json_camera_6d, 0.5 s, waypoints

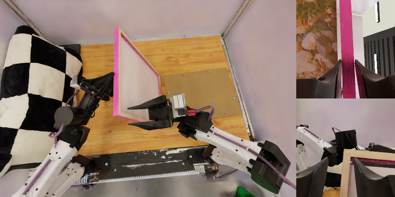R -46 53 453, -83 -6 -55, -10 -97 24, 42. L -121 -76 510, 48 -88 4, -41 -26 -87, 21. Camera 844, -1 -32 -95
{"right": {"position": [-0.046, 0.053, 0.453], "rotation": [0.543, -0.256, -0.800, -0.096, -0.965, 0.243], "gripper": 0.042}, "left": {"position": [-0.121, -0.076, 0.510], "rotation": [-0.778, -0.400, 0.485, -0.409, -0.263, -0.874], "gripper": 0.021}}

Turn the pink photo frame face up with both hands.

{"right": {"position": [-0.011, 0.029, 0.484], "rotation": [0.427, -0.329, -0.842, -0.050, -0.939, 0.341], "gripper": 0.050}, "left": {"position": [-0.089, -0.093, 0.489], "rotation": [-0.810, -0.407, 0.423, -0.344, -0.254, -0.904], "gripper": 0.000}}
